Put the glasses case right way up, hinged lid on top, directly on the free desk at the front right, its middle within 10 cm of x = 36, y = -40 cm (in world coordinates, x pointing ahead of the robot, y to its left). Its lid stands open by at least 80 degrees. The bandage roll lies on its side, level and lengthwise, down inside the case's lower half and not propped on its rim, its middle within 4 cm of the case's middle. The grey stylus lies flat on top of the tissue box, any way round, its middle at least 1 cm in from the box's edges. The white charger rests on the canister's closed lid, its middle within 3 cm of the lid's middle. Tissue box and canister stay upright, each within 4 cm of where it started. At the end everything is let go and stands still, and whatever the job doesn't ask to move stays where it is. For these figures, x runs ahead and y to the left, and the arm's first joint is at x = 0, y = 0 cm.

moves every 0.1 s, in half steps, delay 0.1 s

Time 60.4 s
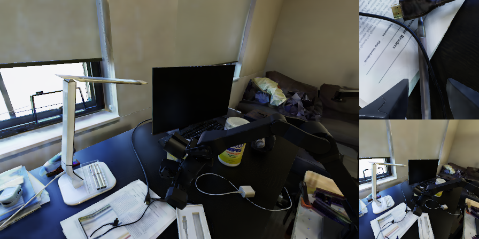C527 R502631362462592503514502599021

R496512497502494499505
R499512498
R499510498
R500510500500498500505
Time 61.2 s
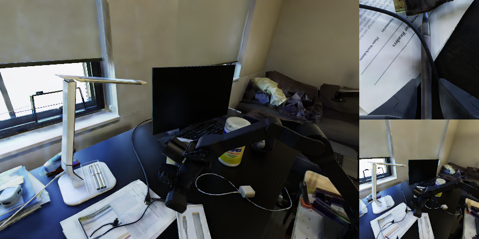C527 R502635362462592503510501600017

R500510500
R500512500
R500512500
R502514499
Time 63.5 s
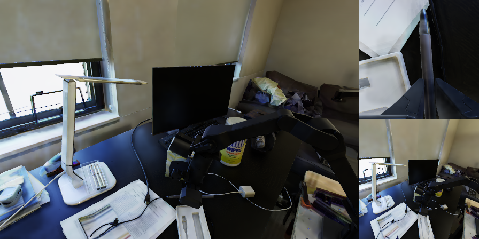C527 R516630361478598501510501599007

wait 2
R490446498504498507500
R478332491506496521500
R485238479511494535500
R502270479509496531500
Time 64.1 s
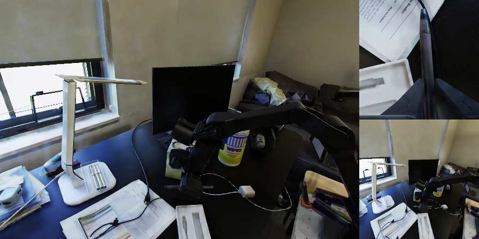C527 R513610360470595503508499600007

R509392486506498515500
R504482495
R502506499
hold
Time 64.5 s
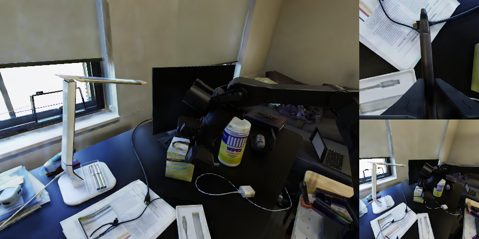C527 R513588357460591506507497600007

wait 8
R494508528498502501500
R480528596496508502500
R476554676497516504500
R490574721496518506500
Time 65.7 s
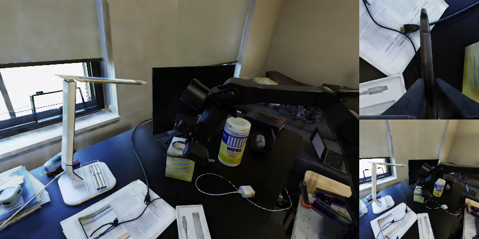C527 R510592369459591506511498599007

R513574714496518506500
R520554645497512504500
R510522560
R499502507
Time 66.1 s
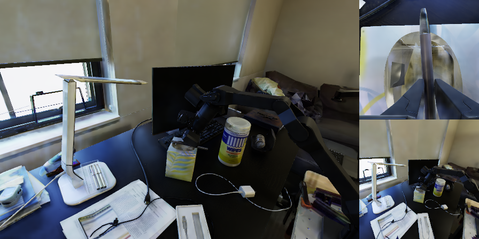C527 R513605405458590509522501598007

R495498496
hold
hold
hold
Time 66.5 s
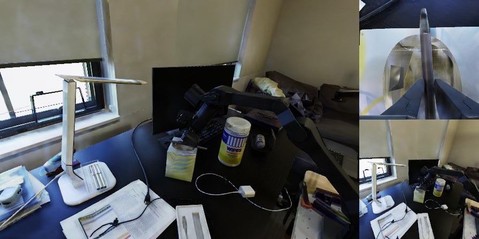C527 R512605405457590509521501598007

hold
R502502499500498500540
R499500498501498502540
R501500502500500500540
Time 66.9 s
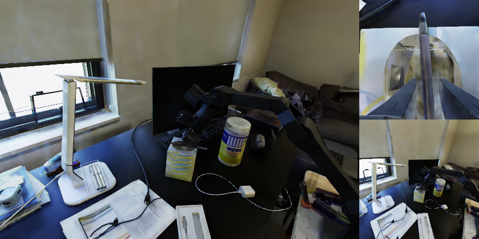C527 R513605405457590508521501598028

R500500500500500500525
R500498500500500500510
hold
hold
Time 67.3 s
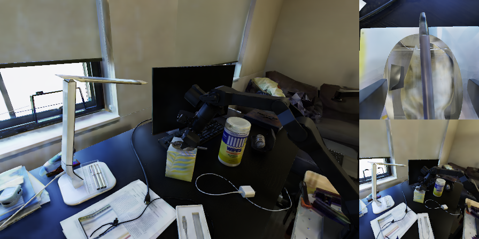C527 R513605405457590508521501598064

hold
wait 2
R502498499
R512492496502498499500
R522488491502494499500
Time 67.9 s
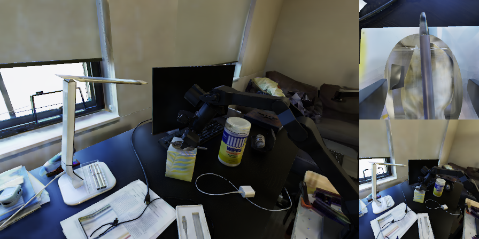C527 R513605405457590508521501598064

R535482484503490501500
R545480479504486500500
R553480473504484498500
R561478466505484497500
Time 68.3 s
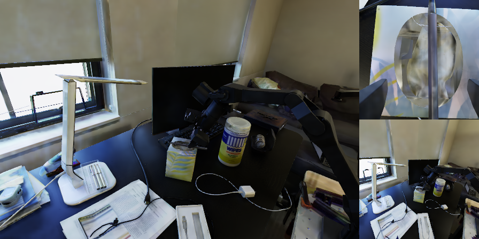C527 R520601401456590507513499599064

R568484461505484497500
R573488458506484499500
R574494455504484500500
R572500452504484500500
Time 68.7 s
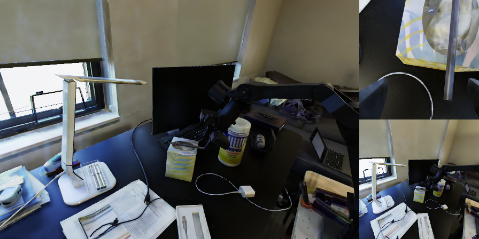C527 R534597393456590505502495600064

R568504454504484500500
R561508457504486500500
R551508463504488498500
R539508471502492499500
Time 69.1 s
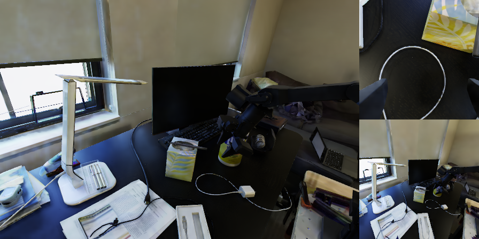C527 R546597385455589503492492599064

R522506482
R510504493
hold
hold
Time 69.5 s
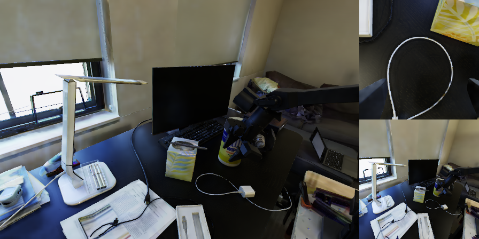C527 R550597382455589503489491599064

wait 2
R512512501501498497500
R544540502499492494500
R583576500495488487500
R610596491493486486500
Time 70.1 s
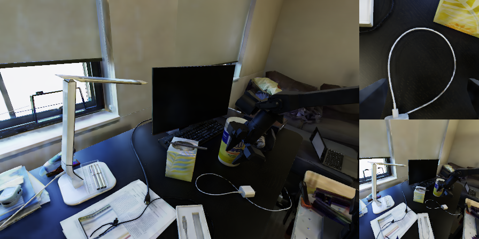C527 R556602382458591501486492599064

R612594478490484489500
R597580470489486492500
R562550477494490496500
R525520487
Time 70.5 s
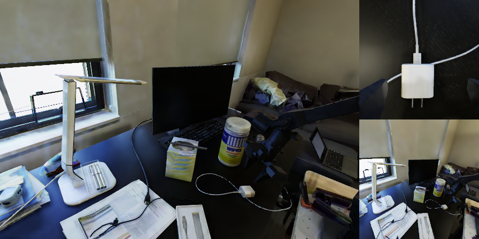C527 R576619378464593491476500597064

R504504495
hold
hold
hold
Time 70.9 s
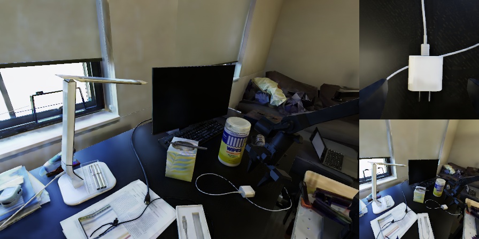C527 R578620377464593490475500597064

hold
R499510503
R493534504
R487562505500502500500
R485576501
R489572497500504500500
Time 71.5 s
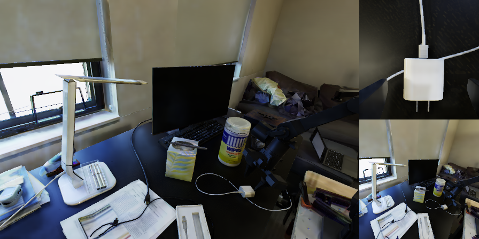C527 R577628377463593491476500597064

R495550496
R499522498
R500506500
hold
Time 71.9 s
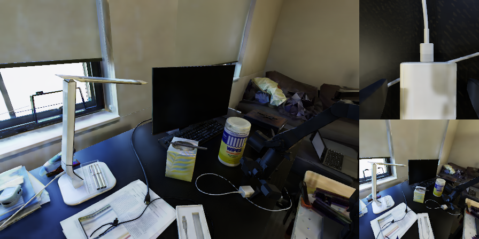C527 R576636376463593491478500597064

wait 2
R500500500499500498495
R498500501500500500495
R500500500500500500490
R500502500500500500490
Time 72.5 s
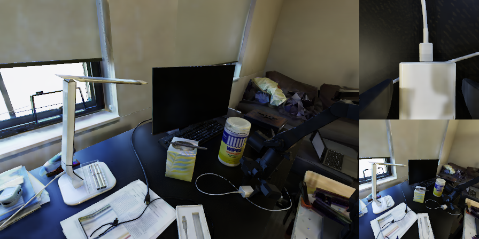C527 R576636376463593491477500597056

R500500500500500500495
R500500500500500500490
R500500500500500500490
R500500500500500500490
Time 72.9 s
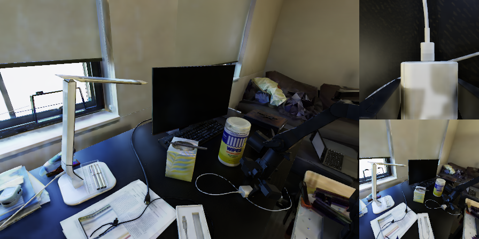C527 R576636376463593491477500597040

R500500500500500500490
R500500500500500500495
R500500500500500500490
R500500500500500500495
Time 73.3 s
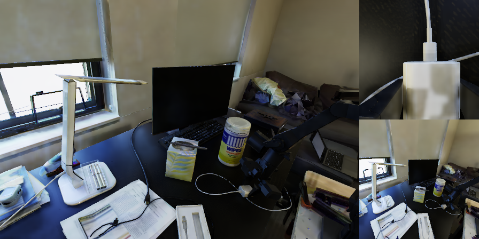C527 R576636376463593491477500597038

R500500500500500500495
R500500500500500500495
R500500500500500500505
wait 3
R494476514504502503500
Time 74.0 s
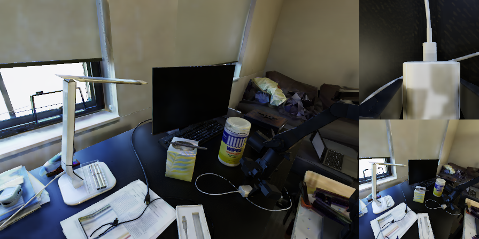C527 R576636376463593491477500597038

R480418544515508508500
R469342572526516516500
R475284574533522521500
R493262551534524523500
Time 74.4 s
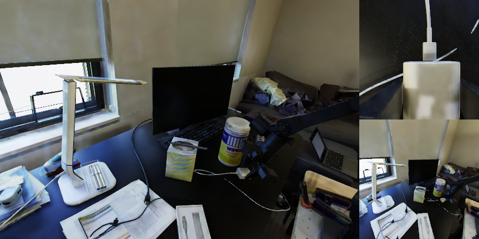C527 R571616386457590505485487598038

R511288521529522521500
R515356503519514515500
R508442498507506505500
R503490496
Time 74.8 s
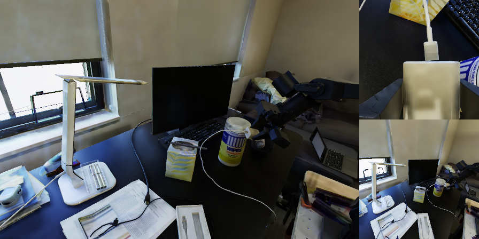C527 R572580391449582526500469595038

hold
hold
hold
hold
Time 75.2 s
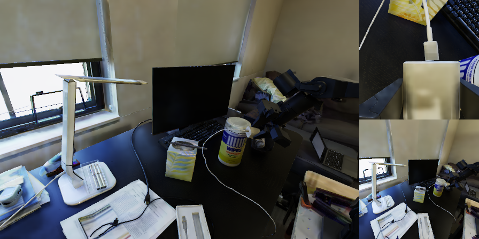C527 R572580391449582526500469595038

hold
hold
hold
hold
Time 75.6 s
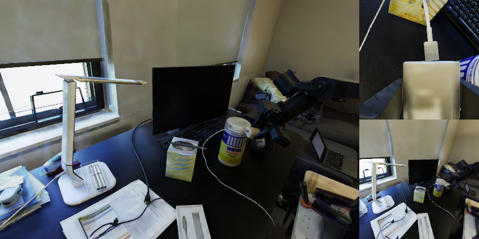C527 R572580391449582526500469595038

hold
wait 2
R498498505
R497496515497502499500
R494490528493506499500
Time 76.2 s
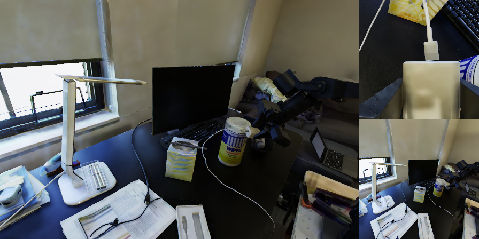C527 R572579392449582526500469595038

R492486542489512497500
R489484553487516496500
R490484564485518497500
R493490569482518496500
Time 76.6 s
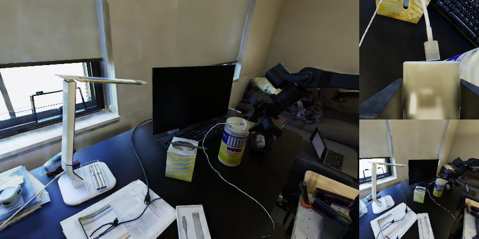C527 R570577401453585524507477597038

R495496573482520496500
R496502572482520496500
R497510569482520496500
R502514564484520495500
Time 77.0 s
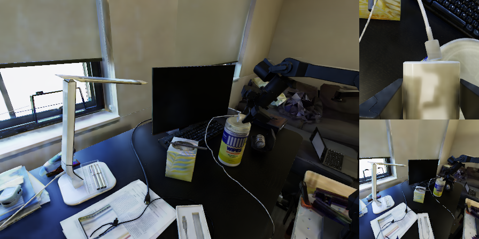C527 R569577415459589519520489597038

R503520559484518495500
R505520549487516496500
R507518539489514497500
R505514527492510497500
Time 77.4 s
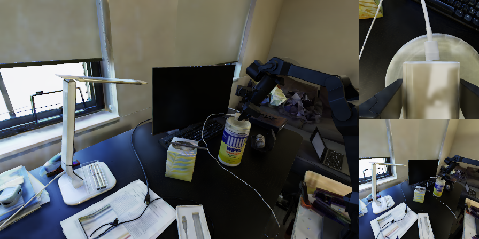C527 R570582426465592514531498595038

R504510516495506498500
R502502508
hold
hold
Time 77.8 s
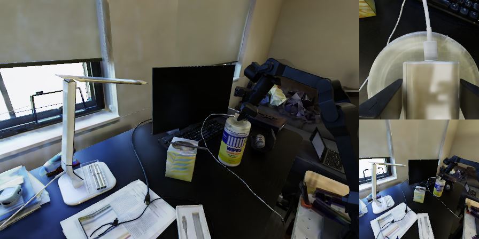C527 R571583429466593512534500594038

hold
hold
hold
hold
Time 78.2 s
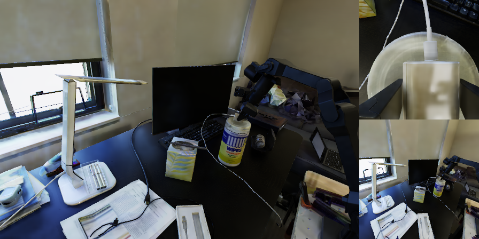C527 R571583429466593512534500594038

hold
R502500499500500500527
R499500498500500500527
R499500498500500500517
hold
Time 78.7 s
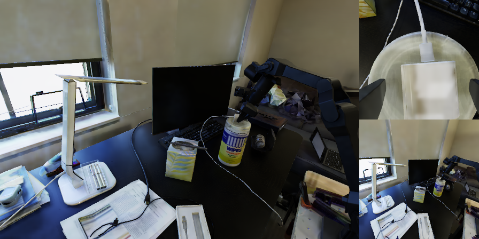C527 R571583429466593512535500594066

hold
hold
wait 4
R504478500506502504500
R516428496521504510500
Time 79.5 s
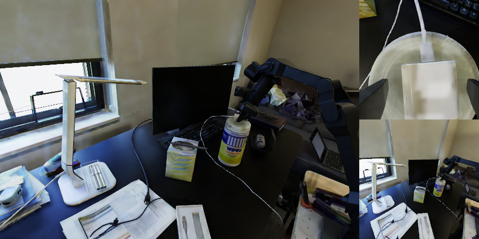C527 R571583429466593513535500594063

R528390493532506515500
R525402492530504514500
R513456495514502506500
R501494497
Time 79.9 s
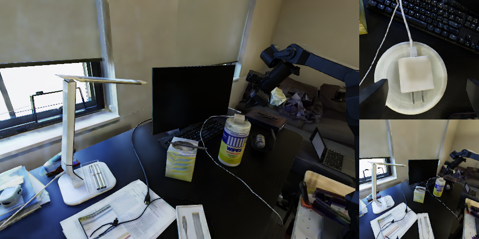C527 R575565428459586530538486591063

R499504498
hold
hold
hold
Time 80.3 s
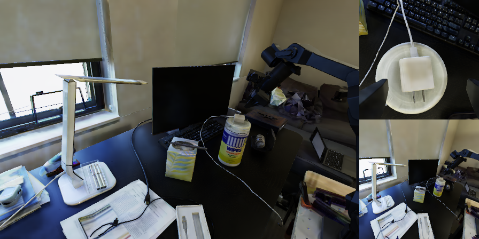C527 R575565427459586530538486591063

hold
hold
hold
hold
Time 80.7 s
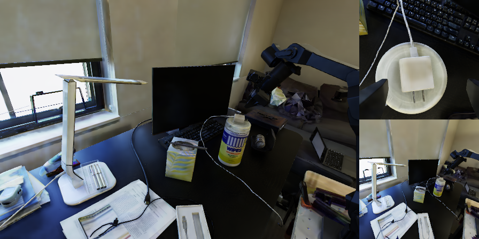C527 R575565427459586530538486591063

hold
hold
hold
hold
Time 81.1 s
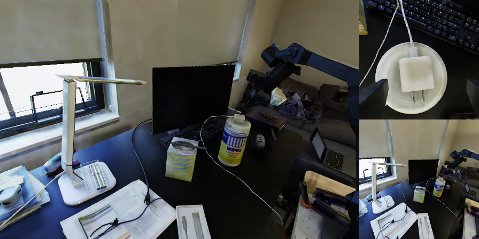C527 R575565427459586530538486591063

hold
hold
hold
hold
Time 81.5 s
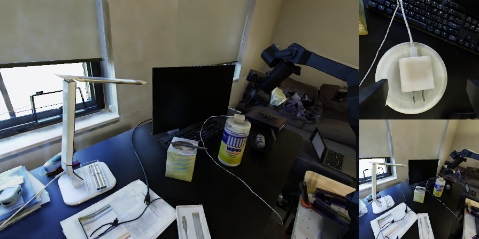C527 R575565427459586530538486591063

done
